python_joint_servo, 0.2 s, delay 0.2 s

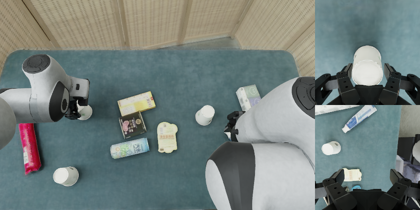R joints 1 -40 1 -153 0 112 45, 329 -240 314, -1 -1 -100, -100 -2 1, 85. L joints 0 19 2 -132 -1 151 46, 526 266 68, 0 0 -100, -100 -2 0, 60. Camera 235 -37 870, 35 -2 -93, 0 -100 2
right.servo_j([0.017, -0.702, 0.019, -2.669, 0.007, 1.952, 0.787])
right.gripper.move(0.085)
left.servo_j([0.003, 0.334, 0.031, -2.305, -0.022, 2.631, 0.806])
left.gripper.move(0.060)

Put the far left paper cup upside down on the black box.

left.servo_j([0.004, 0.388, 0.028, -2.283, -0.024, 2.664, 0.808])
